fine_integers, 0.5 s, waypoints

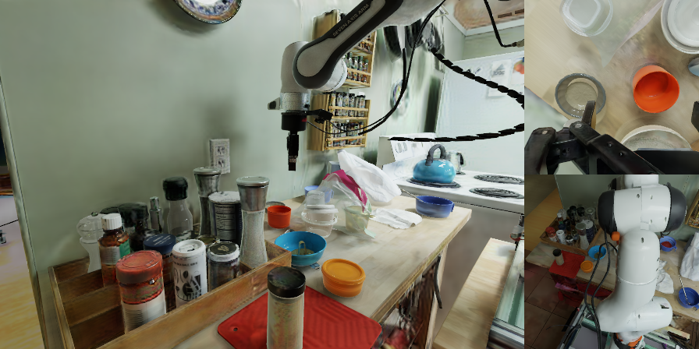R 576 186 172, 2 0 -100, -69 72 -1, 88. Camera 63 758 303, 74 -65 -19, -66 -75 1
57583,18558,17205,-11588,28970,-51,8758

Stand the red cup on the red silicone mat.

57570,22677,11538,-14780,27805,28,8759
